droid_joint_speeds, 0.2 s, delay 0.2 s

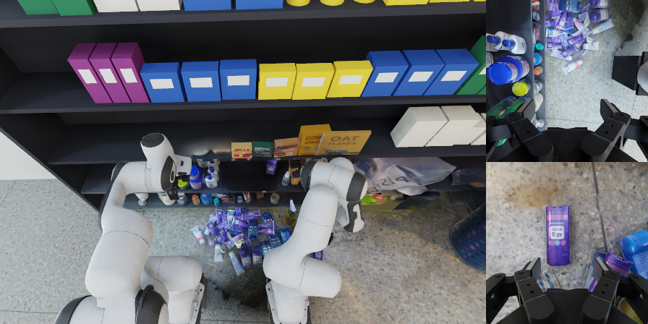R joints -17 48 -20 -127 -151 193 -92, 238 -434 -115, -16 -8 -98, 23 97 -11, 68. L joints 1 -42 0 -153 -1 112 44, 334 231 319, 2 -2 -100, -100 -3 -2, 85. Camera -165 -40 1250, 56 0 -83, -1 -100 0

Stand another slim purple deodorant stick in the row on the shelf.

[-0.08, 0.30, -0.04, 0.30, -0.04, 0.25, -0.03, 0.20, 0.00, 0.00, 0.00, 0.00, 0.00, 0.00, 0.00, 0.00]
